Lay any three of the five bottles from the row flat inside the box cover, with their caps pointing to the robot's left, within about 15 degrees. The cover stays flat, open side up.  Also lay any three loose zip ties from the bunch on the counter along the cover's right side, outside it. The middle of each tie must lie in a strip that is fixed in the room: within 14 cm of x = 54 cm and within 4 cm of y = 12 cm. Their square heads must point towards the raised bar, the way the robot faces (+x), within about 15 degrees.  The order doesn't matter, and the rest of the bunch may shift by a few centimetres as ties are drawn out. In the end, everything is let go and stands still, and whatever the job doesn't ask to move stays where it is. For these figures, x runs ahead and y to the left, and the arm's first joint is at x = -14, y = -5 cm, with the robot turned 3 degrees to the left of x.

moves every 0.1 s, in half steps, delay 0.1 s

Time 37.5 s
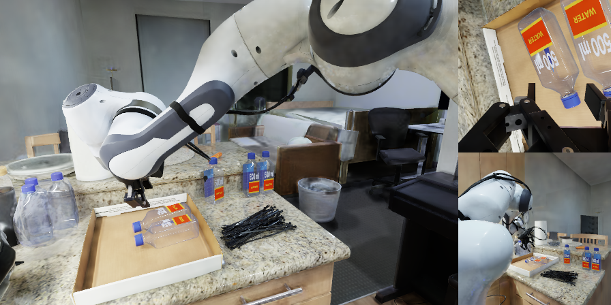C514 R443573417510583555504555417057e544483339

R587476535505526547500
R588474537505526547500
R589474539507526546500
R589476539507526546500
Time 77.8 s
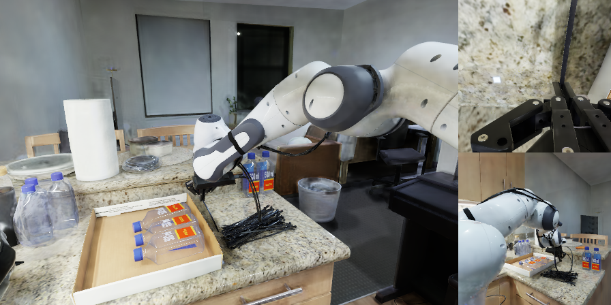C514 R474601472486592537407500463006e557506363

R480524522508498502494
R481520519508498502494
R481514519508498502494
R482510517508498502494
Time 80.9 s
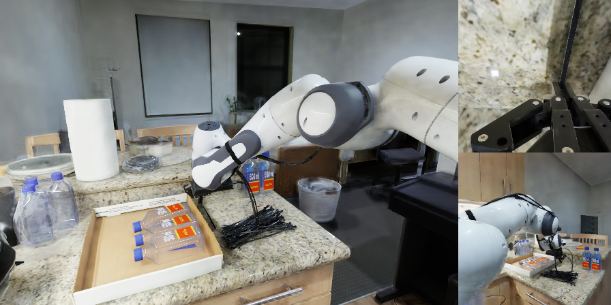C514 R472604475484590540407500462006e555512363

hold
hold
hold
hold
R498500501500500500514
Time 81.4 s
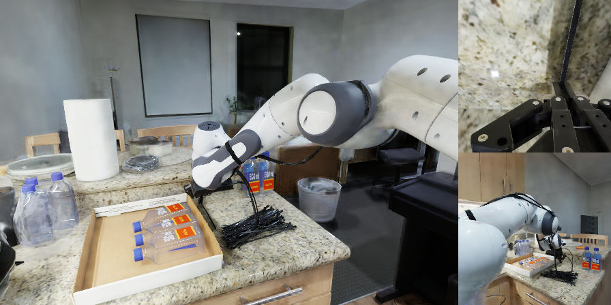C514 R472604475484590540407500462006e555512363

R498500501500500500510
R498500501500500500509
hold
hold
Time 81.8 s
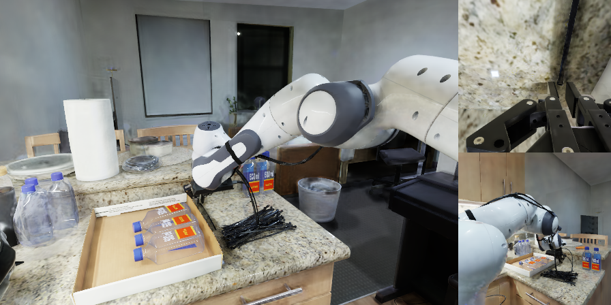C514 R472604475484590540407500462015e555512363

hold
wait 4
R507472487
R513444473
R537418451497510499500
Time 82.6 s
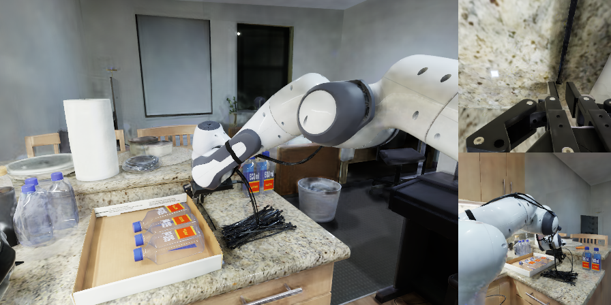C514 R471603475484590540407500462016e555510363

R561400431494522501500
R588416426490536503500
R606438427488544502500
R594468443491536500500
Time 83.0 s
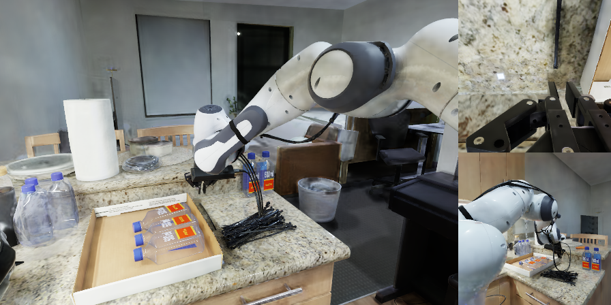C514 R476591469486591540404498471016e558496360

R595486449489540501500
R594496452488544502500
R598498454486550503500
R604496456486554503500
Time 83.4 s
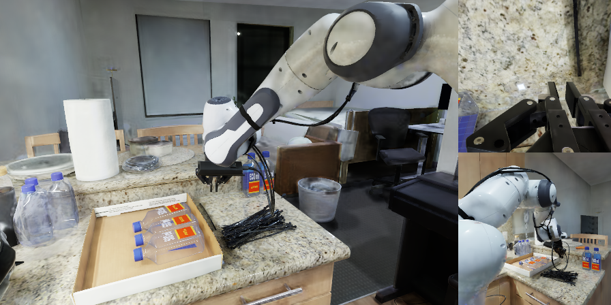C514 R488588463492593536401495490016e562484355

R605492455485556501500
R607488454485556501500
R604486453486558503500
R604486453486558503500
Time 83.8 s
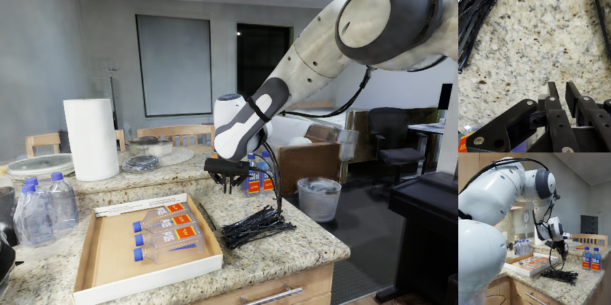C514 R501587459498595531401493516016e565478352

R604488453486558503500
R604488453486556503500
R603490454486556503500
R601488455486556503500
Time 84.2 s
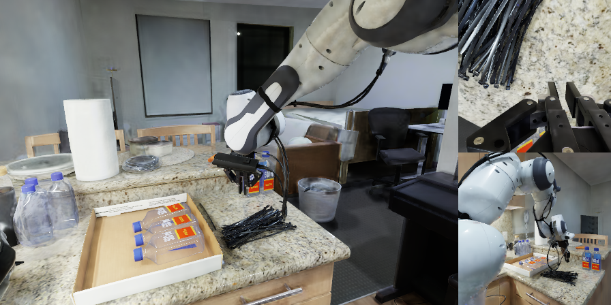C514 R514586454503597524409493542016e569472349

R601488455486558503500
R599488456486558503500
R594488459488554502500
R584488462488548502500
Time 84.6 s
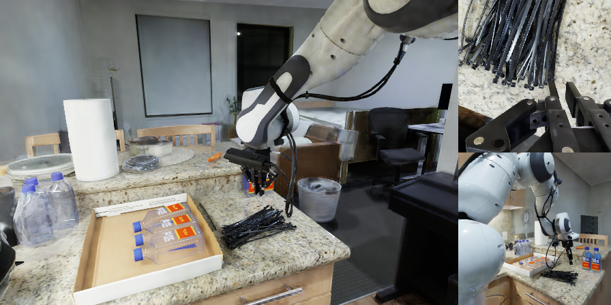C514 R528586450506599515424495564016e573468346

R570490465489542501500
R549492474493530499500
R540492477496526500500
R536494478496524500500
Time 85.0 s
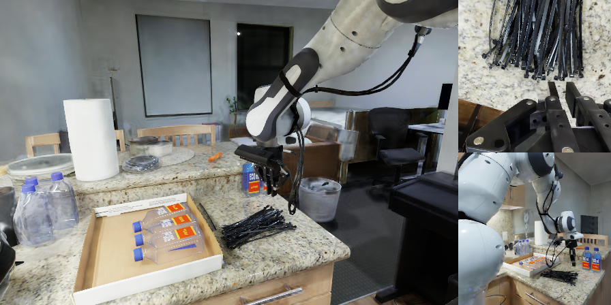C514 R537585446507599509436498577016e575465344

R534494479496524500500
R536494483496522500500
R534492484496520500500
R533492485496518500500
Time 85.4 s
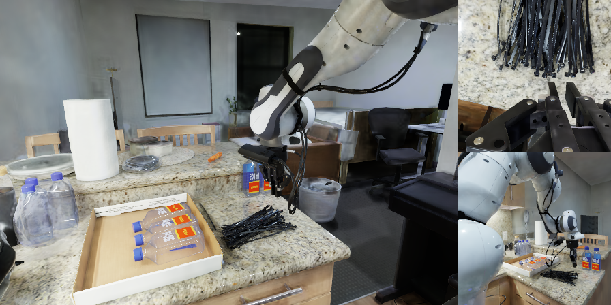C514 R540585445507600507442498582016e576464343

R531492486495518498500
R529494487495518498500
R523494488497514499500
R518494491497510499500
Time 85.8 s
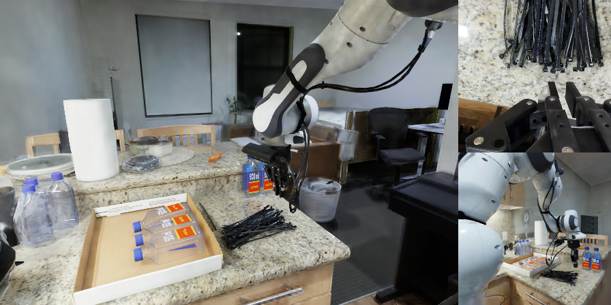C514 R543584444507600505447500585016e577463343

R514494492499508498500
R512494493499508498500
R512494493499508498500
R512496493499508498500
R511496494
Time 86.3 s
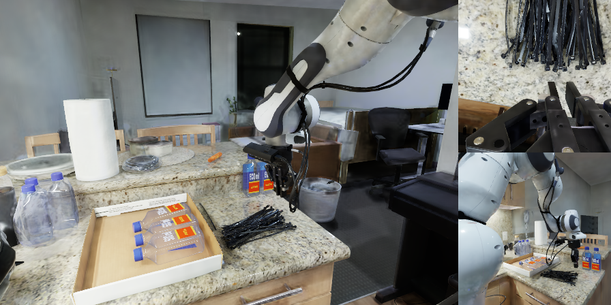C514 R544584443507600504449500586016e577463343

R506496494
R503498496
hold
hold
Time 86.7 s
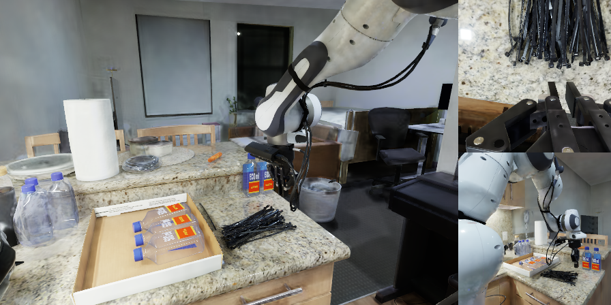C514 R545584443508600503451501587016e578462342

hold
hold
hold
hold
hold
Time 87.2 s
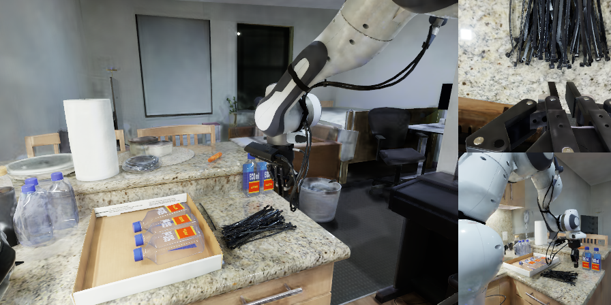C514 R545584442508600503451501587016e578462342

hold
R498522501
R497540499500502500500
R496540500
R494548506
R493548513
R494546514
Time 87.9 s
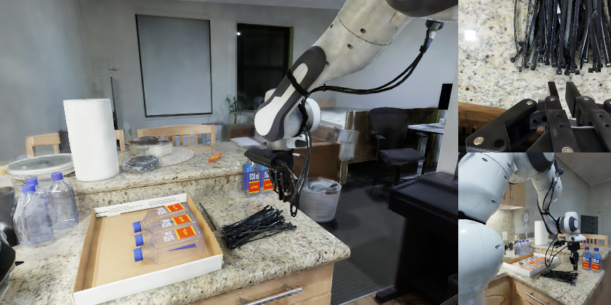C514 R545588440509600501452503587016e577463343

R494542514
R494538514
R494534514
R494530514
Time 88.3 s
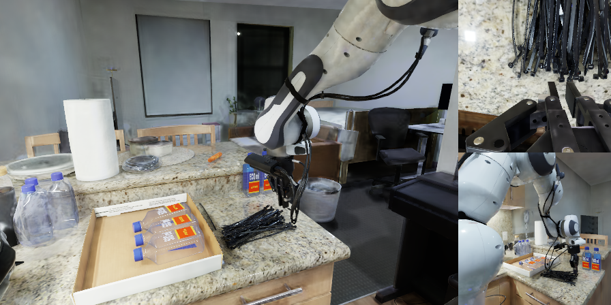C514 R545593440509600501452503588016e576465345

R494530514
R494528514505502502500
R494524514
R493518513
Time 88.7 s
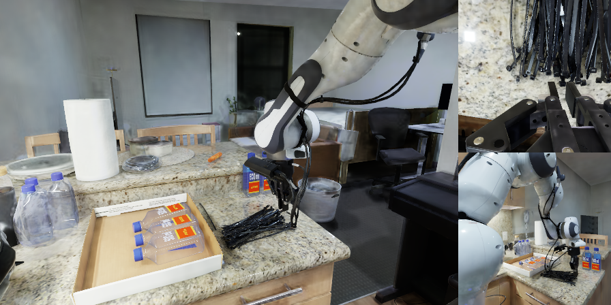C514 R545595440509600501452503588016e576466346

R494514514
R494512514
R494510514
R494510514
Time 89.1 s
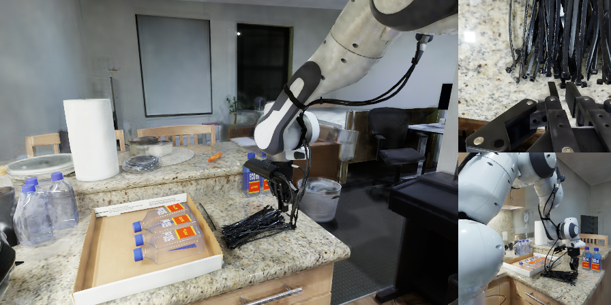C514 R545596440509600502453503588016e575467346

R495510512
R498508508
R498506505
hold
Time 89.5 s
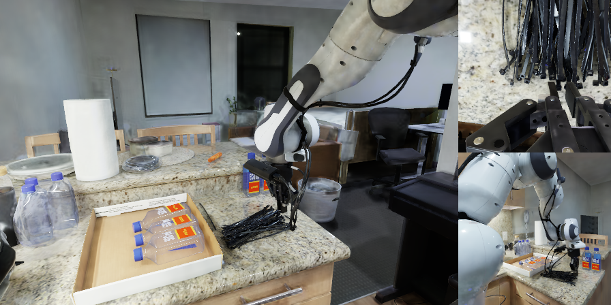C514 R544597442508600503453501588016e575467347

hold
R499496503
hold
hold
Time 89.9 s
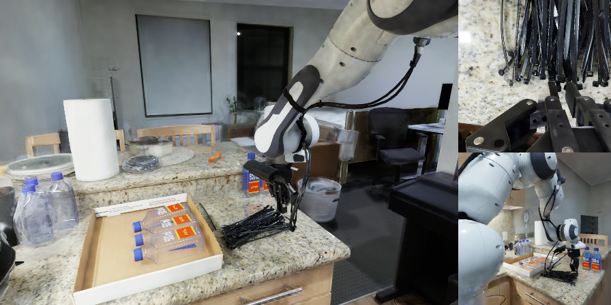C514 R544598442508600503453501588016e575468347

hold
hold
hold
hold
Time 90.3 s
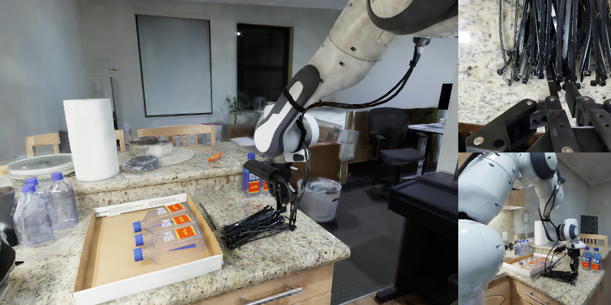C514 R544597442508600504453500588016e575468347

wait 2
R504500495
R506500494
R506500494498500501484
R506500494498500501484
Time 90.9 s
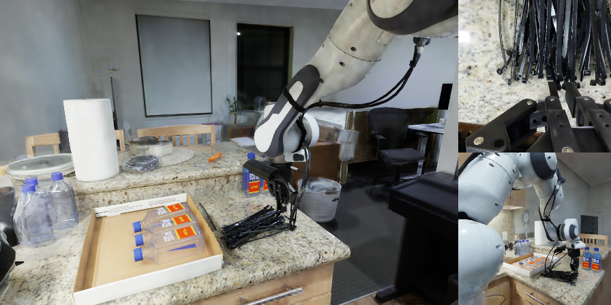C514 R544597442508600504453500588014e575468347

R503500494498500501488
R503500494498500501493
R503500494498500501493
R503500494498500501493
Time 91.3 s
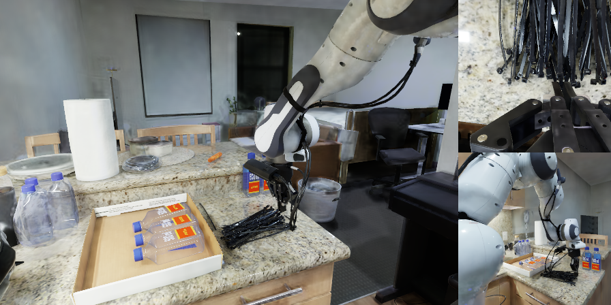C514 R545597442508600504453500588007e575468347

R503500494
R503500494
R502500495
R501500493
R519490506
R536480517
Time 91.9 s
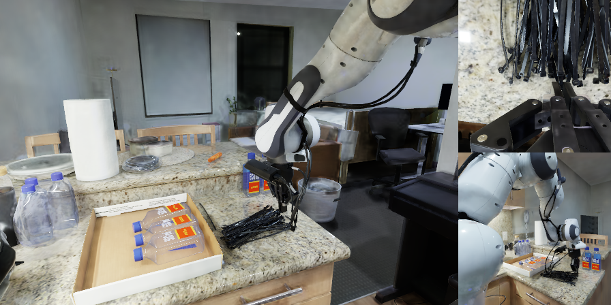C514 R545598442508600504453501588007e575467347

R534456525500492500493
R525436530500488500493
R473420521500478500493
R425412513500470500493
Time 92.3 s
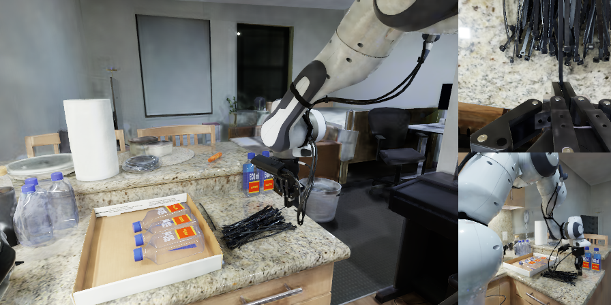C514 R550593445508600504450501587007e577466347

R397424512498462501493
R392440514500458500493
R419462518499464498493
R429476529501462497493
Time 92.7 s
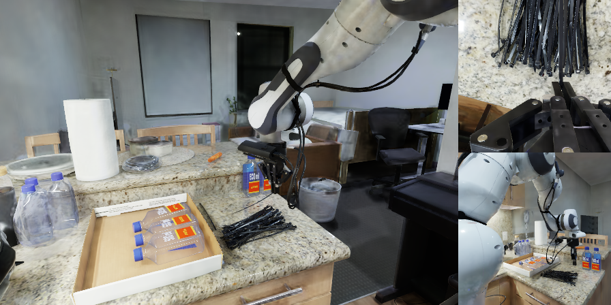C514 R537582446506600505436500577007e576465344

R430486539501458497493
R446496538501468497493
R443502542501468497493
R446504543500468496493
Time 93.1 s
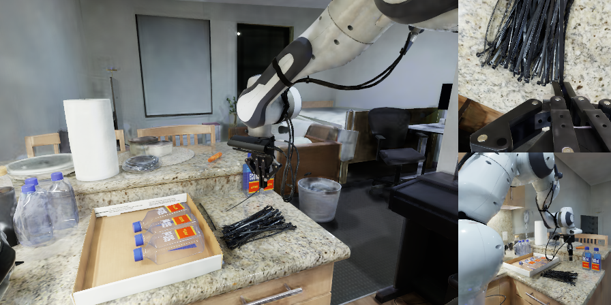C514 R528578448504600506424500565007e574466345

R446504543501468497493
R458504536501476497493
R463504533501478497493
R467504531501480497493
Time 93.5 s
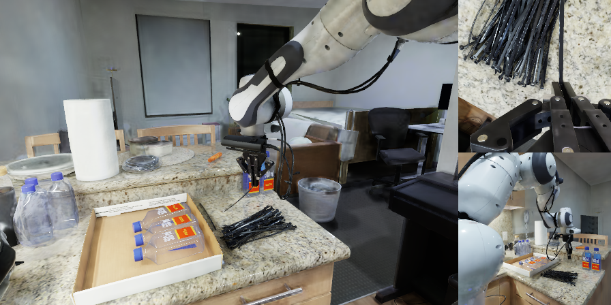C514 R522578451504600506416500554007e572469348

R469502530503482496493
R470502529503484496493
R471502527503484496493
R471504527501484497493
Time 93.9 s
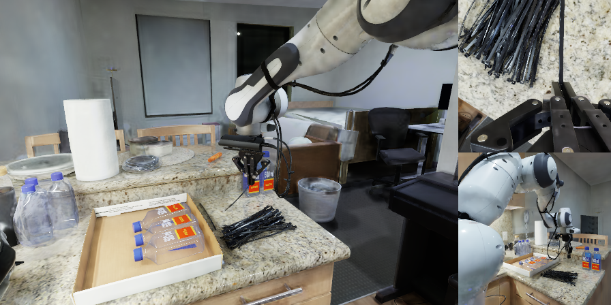C514 R519577453503600507412500548007e571471349

R471504527501484497493
R475504525501486497493
R480504522501490497493
R485504519501494497493
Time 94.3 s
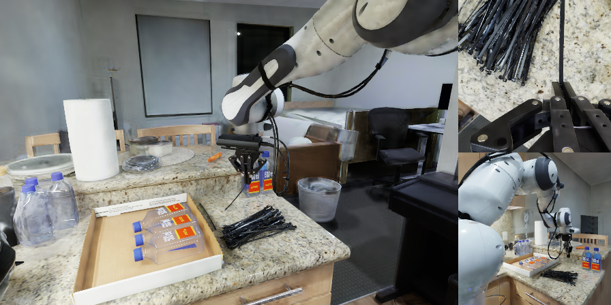C514 R516577454503600507409500542007e570473351

R489504517
R490504515
R490504515
R490506512
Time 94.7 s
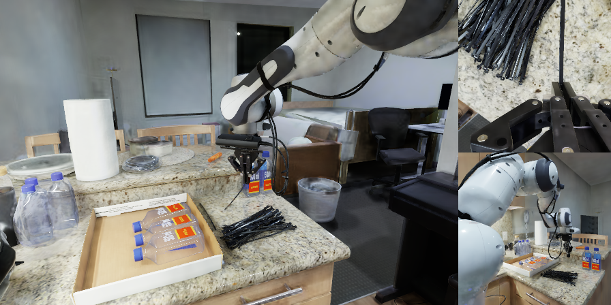C514 R516577455503600507409500541007e570474351

R493504508
R497504506
hold
hold
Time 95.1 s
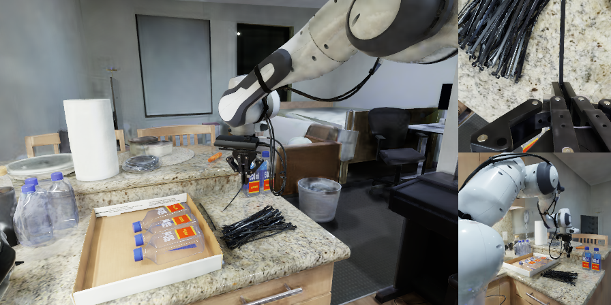C514 R514578456504600507409501540007e569476352

hold
R503498496
R503498496
R503498496
R503498496
R503498496
R503498496
R503498496
R503498496
R503498496
R503498496
R503498496
R503498496
R503498496
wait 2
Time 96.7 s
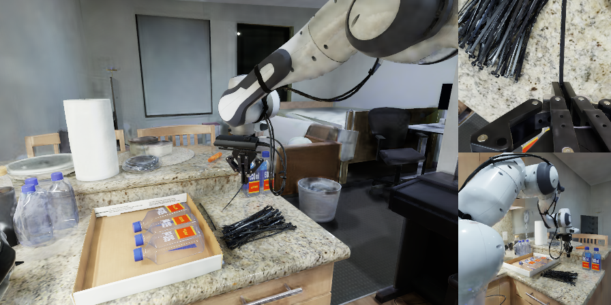C514 R514578456504600507409501540007e569476353

hold
hold
hold
hold
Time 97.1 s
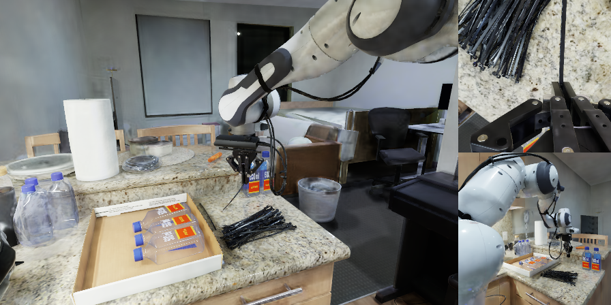C514 R515578456504600507409501540007e569475352

hold
R482500512506490499493
R463498520511478499493
R440496532518466500493
R422496541523458501493
R412498547524456503493
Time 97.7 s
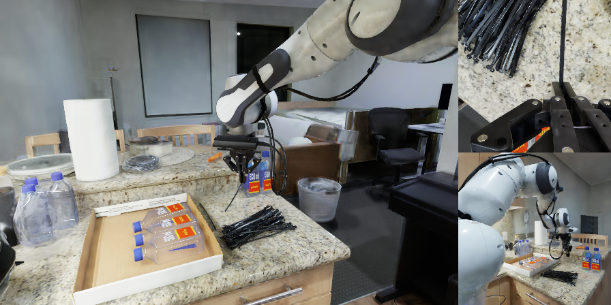C514 R511577457504599512405500531007e568475352

R407502552524454503493
R406504557524452503493
R406506562524452503493
R404506562526452502493
